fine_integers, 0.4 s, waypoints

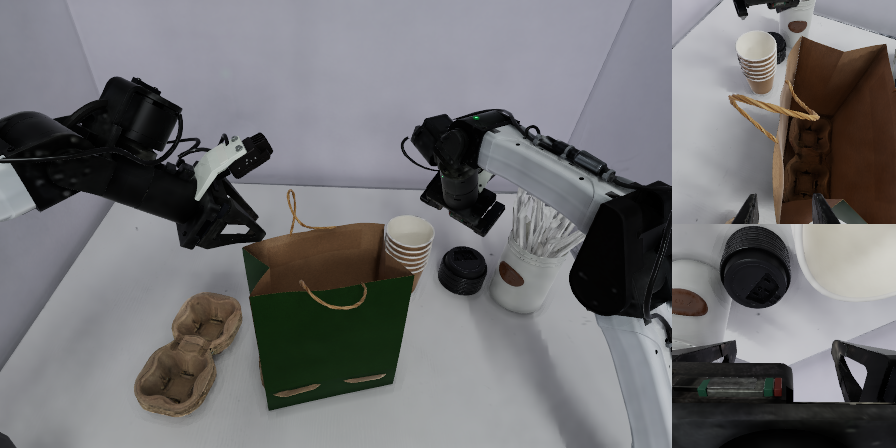R 473 -230 163, 40 -30 -87, 68 74 5, 88. L 267 120 306, 28 -72 -64, -92 -39 4, 32. Camera -149 14 676, 75 -1 -66, 2 -100 3
47259,-23028,16270,9712,24441,-1898,8773,26709,12021,30619,20646,-13378,9384,3207

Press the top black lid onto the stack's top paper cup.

46199,-23914,15142,9818,24616,-2753,8819,26712,12019,30623,20650,-13386,9399,3156
